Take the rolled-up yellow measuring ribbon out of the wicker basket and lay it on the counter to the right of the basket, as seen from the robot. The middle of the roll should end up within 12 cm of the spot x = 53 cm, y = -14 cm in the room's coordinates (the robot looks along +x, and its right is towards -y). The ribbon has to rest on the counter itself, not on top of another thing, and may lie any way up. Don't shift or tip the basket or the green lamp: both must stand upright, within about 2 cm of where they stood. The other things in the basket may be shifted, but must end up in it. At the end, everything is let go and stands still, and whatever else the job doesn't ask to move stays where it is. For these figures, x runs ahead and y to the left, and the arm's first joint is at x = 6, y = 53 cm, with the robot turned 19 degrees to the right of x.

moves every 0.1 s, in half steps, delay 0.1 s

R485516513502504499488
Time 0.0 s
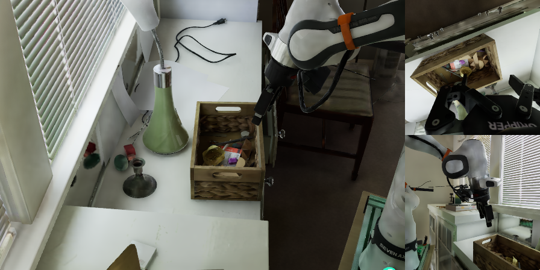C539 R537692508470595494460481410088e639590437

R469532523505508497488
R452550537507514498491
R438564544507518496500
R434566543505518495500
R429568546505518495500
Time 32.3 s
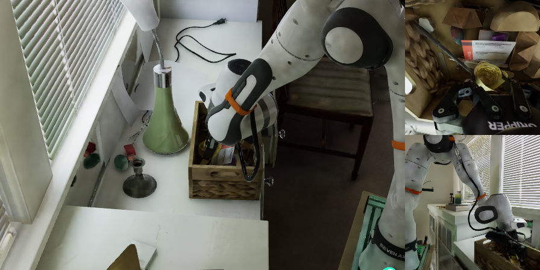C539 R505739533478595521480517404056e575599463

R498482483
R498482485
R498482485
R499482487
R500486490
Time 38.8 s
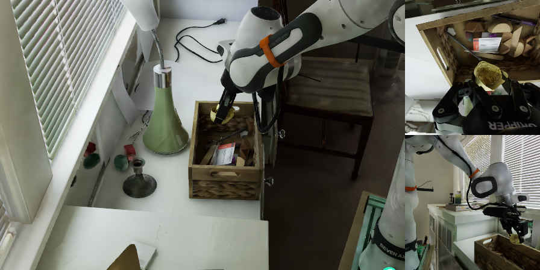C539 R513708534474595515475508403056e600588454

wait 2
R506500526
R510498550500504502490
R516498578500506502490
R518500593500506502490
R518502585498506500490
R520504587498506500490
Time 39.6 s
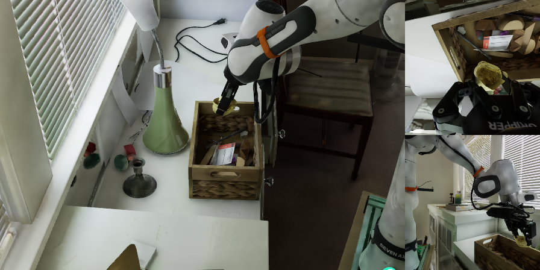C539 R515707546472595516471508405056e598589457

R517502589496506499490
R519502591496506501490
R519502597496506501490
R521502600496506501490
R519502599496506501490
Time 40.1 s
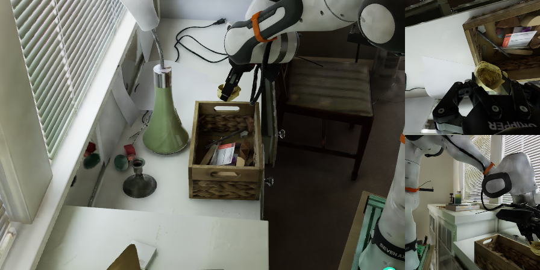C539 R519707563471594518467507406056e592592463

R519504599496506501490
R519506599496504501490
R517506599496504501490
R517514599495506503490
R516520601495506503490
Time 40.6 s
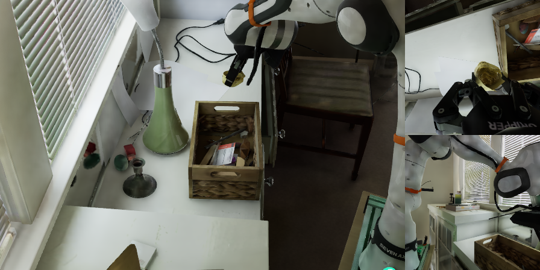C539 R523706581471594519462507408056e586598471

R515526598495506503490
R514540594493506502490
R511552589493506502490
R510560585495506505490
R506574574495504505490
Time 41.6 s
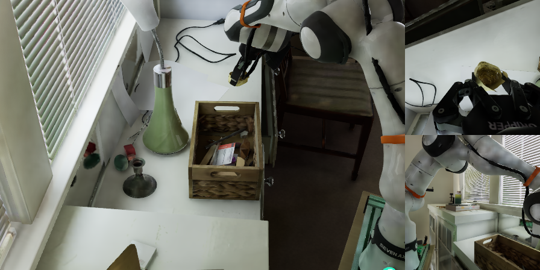C539 R528728605471594518457504410056e576616490

R499582522
R500570518
R498556516
R499542514
R499534512500502506490
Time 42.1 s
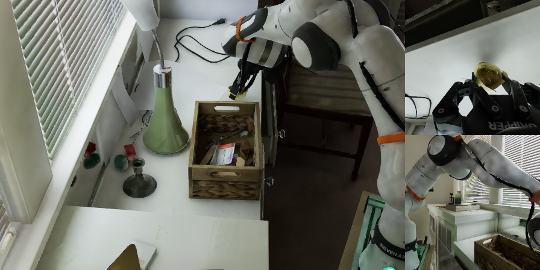C539 R528741607471594517458504409056e574624496

R500528510500502506490
R502524509
R502522509
R502522509
R500520508
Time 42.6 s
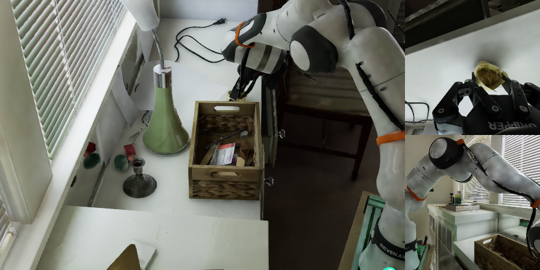C539 R528746607471594517458504409056e573626498

R500520506
R500514506
R502508507
R502508507
R502508507
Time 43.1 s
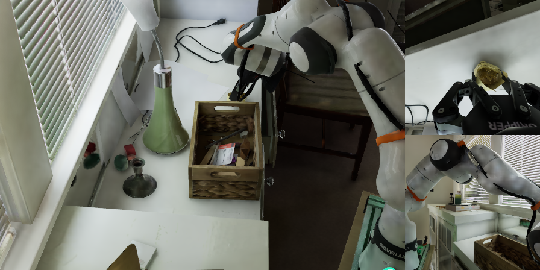C539 R527747608470594518458504410056e573628498

R503506505
R503506503
R504506501
R502506500
R502506499
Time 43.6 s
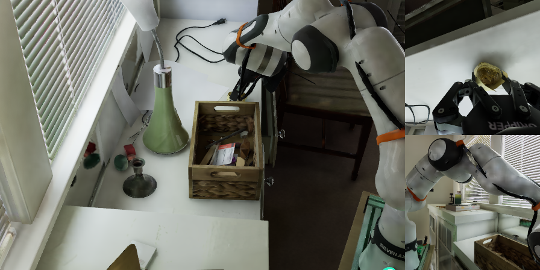C539 R528747608469593518457503410056e574628499

R502506499500500498522
R502506499500500498522
R502506499500500500521
R499500498498500500511
R497496497
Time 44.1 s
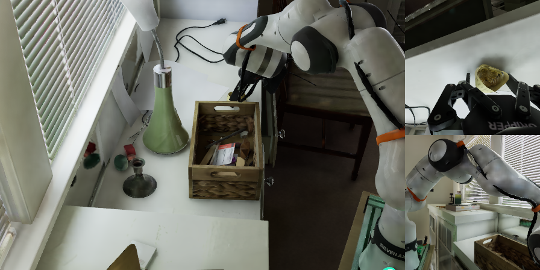C539 R528749609469593518456503410079e574628500

R497494497
R497494497
R497494497
R497494497
R497494497
R499496498
R500496498
R507474498
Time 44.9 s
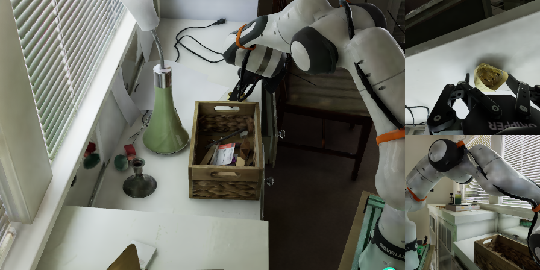C539 R527748608469593518457503410079e574628499

R513454499
R519418497
R527390492
R530382489
R530390481
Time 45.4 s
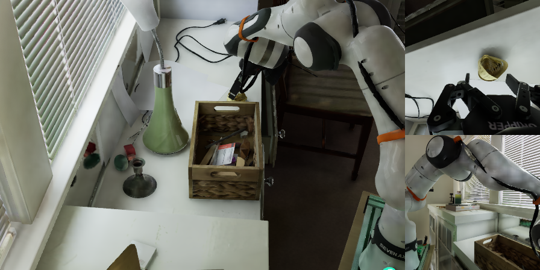C539 R529737611468593518457503410079e576624498

R527418474
R524446471
R519474472
R516490475
R514498479
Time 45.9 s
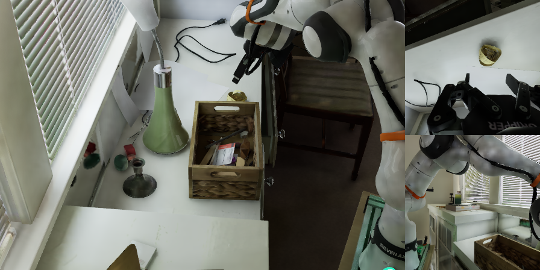C539 R530726610467593518457502410079e579618494

R513498481
R513496483
R513494483
R512492486
R507492489
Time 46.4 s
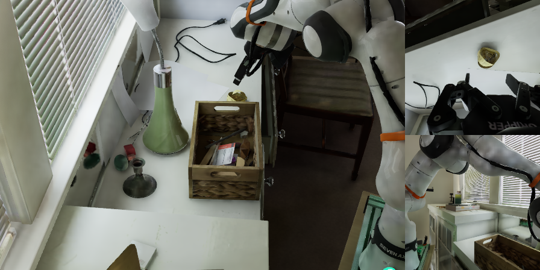C539 R532726609469593517457502410079e579617493

R504494493
R503498497
hold
R501502504
R499502506
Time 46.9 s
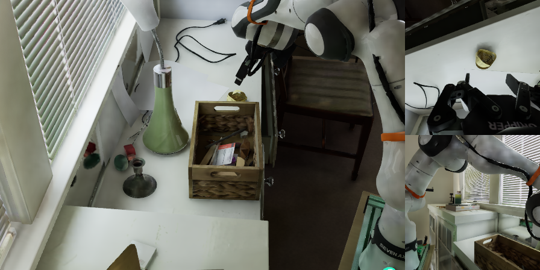C539 R532725607469594517457502410079e579615492

R499502506
R499502506
R499502506
R499502506
R499502506
R499502506
R497502505
R497504503
R497504503
R497504503
R497504503
R497504503
R497502503
R497500503
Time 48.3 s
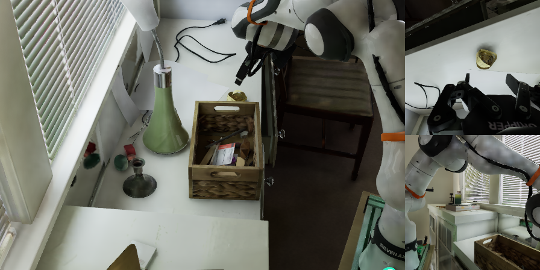C539 R533726608469594517457503410079e579615492

R497500503
hold
hold
hold
hold
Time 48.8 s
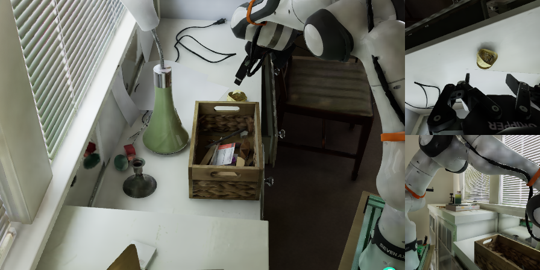C539 R532726608469594518457503410079e579616492

hold
hold
hold
hold
hold
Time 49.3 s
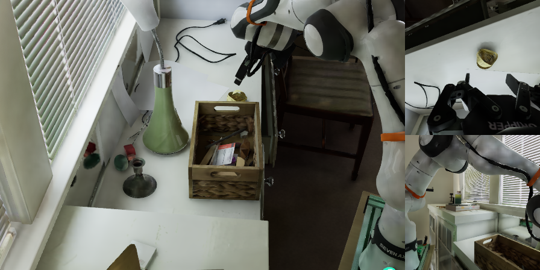C539 R532726608469594518457503410079e579616492

hold
hold
hold
hold
hold
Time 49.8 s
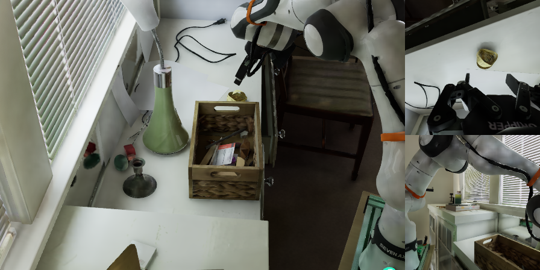C539 R532726608469594518457503410079e579616492

done
